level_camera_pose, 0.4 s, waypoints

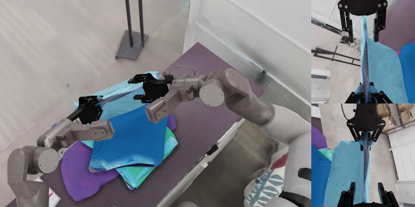R -61 790 445, -83 50 25, -28 -76 58, 46. L -164 809 417, 47 41 78, 29 77 -57, 10. Camera 1195, 0 89 45, 100 0 0
R485697361417550525472424558046 L459702354547541578529577443010

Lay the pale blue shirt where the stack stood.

R476702363417550525472424558046 L459702354547541578529577443000
